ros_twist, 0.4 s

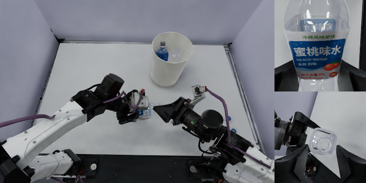R 199 -59 239, 71 67 -22, 30 -56 -77, 55. L 204 39 163, 5 -75 -66, -100 -6 -1, 54. Camera -27 29 799, 47 0 -88, 2 -100 1

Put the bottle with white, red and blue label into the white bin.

right_twist: {linear: {x: 0.018, y: 0.006, z: -0.002}, angular: {x: -0.01, y: 0.00, z: -0.02}}
right_gripper: {position: 0.015}
left_twist: {linear: {x: 0.000, y: 0.000, z: -0.001}, angular: {x: 0.00, y: 0.00, z: 0.00}}
left_gripper: {position: 0.015}
